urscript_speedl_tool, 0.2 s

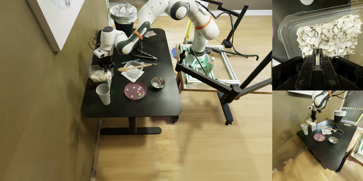R -234 851 831, -18 98 -6, -98 -18 7, 10. Camera 1037, 0 80 60, 100 0 0

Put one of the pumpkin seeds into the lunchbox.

speedl(in_tool([0.002, 0.002, -0.056, 0.03, -0.04, -0.02]), a=5)
rq_move(184)
